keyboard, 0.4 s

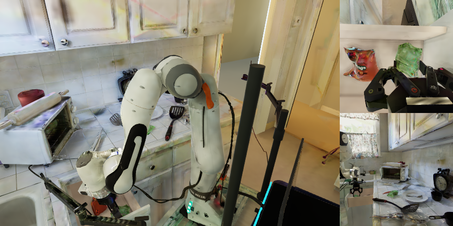R -223 836 646, 20 97 13, 55 0 -83, 62. Camera 721, 0 47 88, 100 0 0

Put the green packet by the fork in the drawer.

> d1 f20 x41
